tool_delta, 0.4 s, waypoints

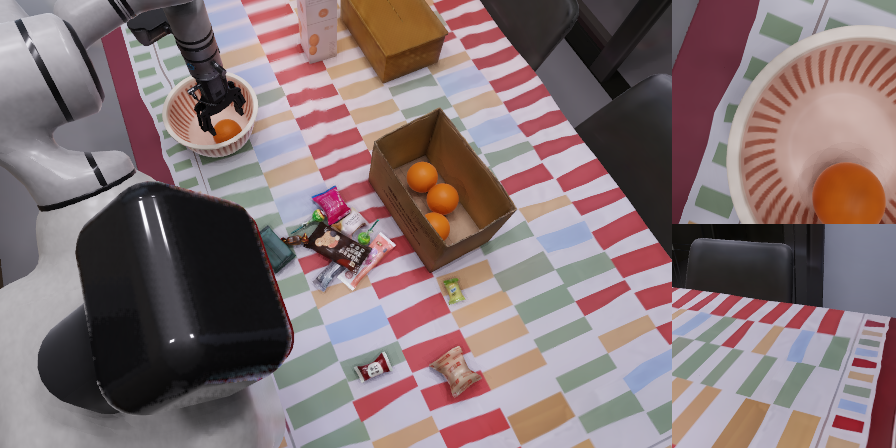R 308 679 -205, 55 57 61, 73 2 -68, 62. L -215 723 529, -1 100 0, 71 0 70, 62. Camera 829, 0 92 39, 100 0 0

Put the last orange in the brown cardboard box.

L513501546500500500501
